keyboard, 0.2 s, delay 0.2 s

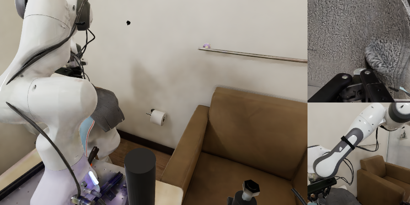R -480 536 1016, 1 100 -2, -87 2 49, 33. Camera 571, 0 53 85, 100 0 0

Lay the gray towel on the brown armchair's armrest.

> d9 r33 s4 x33
